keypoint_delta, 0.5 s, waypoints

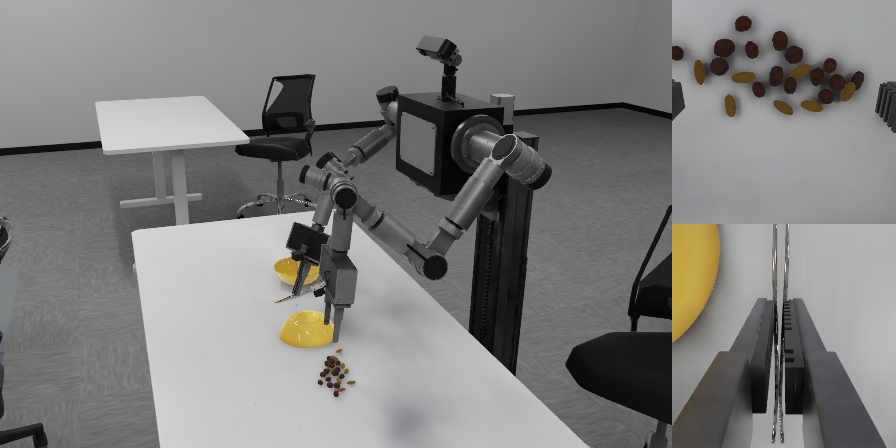R -107 805 1674, -32 91 -27, -64 0 77, 5. L -11 746 1358, -10 99 -4, -24 2 97, 80. Camera 869, 0 34 94, 100 0 0

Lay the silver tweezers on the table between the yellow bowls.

R499512500497501504503501496 L500499501499501504500501495
